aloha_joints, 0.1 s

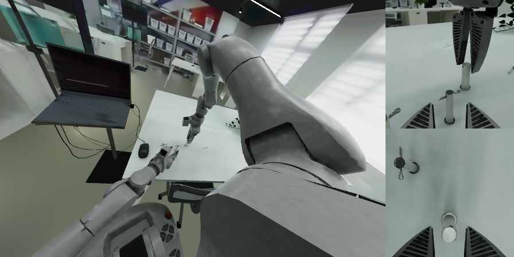R joints 63 -4 141 -90 110 29 33, 452 -473 69, 0 0 -100, 92 -40 0, 40. L joints 40 13 65 -98 -17 22 8, 405 -322 71, 50 -79 -36, -85 -53 0, 40. Base. Head -38 45. Camera 51 -15 659, 53 -59 -61, -53 -79 31
[0.695, 0.225, 1.132, -1.715, -0.303, 0.379, 0.135, 0.33, 1.093, -0.073, 2.454, -1.574, 1.923, 0.502, 0.582, 0.33, 0.000, 0.000, 0.000, -0.661, 0.791]

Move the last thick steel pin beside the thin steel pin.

[0.695, 0.225, 1.132, -1.715, -0.303, 0.379, 0.135, 0.35, 1.078, -0.078, 2.458, -1.562, 1.926, 0.502, 0.578, 0.35, 0.000, 0.000, 0.000, -0.661, 0.790]
